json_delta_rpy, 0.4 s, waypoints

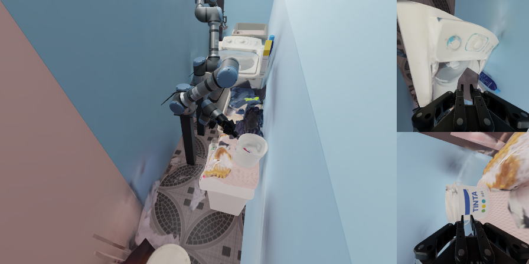R 440 -506 864, 78 -57 -27, -27 7 -96, 21. L 132 845 1101, 60 -37 -71, 79 17 58, 19. Camera 440 -1329 1738, -20 66 -73, 97 26 -4

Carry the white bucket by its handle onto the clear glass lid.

{"right": {"position": {"x": 2.4, "y": -4.3, "z": -21.9}, "rotation": {"roll": -3.5, "pitch": -4.9, "yaw": 0.7}}, "left": {"position": {"x": -0.1, "y": -0.1, "z": -0.2}, "grip": 0.00}}
